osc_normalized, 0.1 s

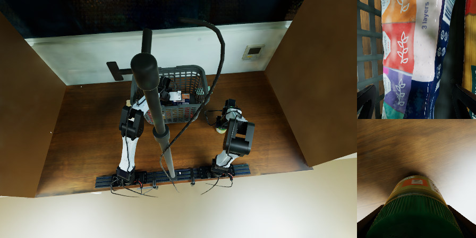R 275 -338 47, 15 -3 -99, -29 -96 -1, 67. L 488 -18 97, 37 -33 -87, -92 1 -39, 84. Camera -164 -29 1014, 47 -3 -88, -8 -100 -1

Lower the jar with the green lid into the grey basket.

[0.000, 0.000, 0.000, 0.000, 0.000, 0.000, -0.08, -0.003, 0.009, 0.090, -0.021, -0.021, 0.006, -0.60]
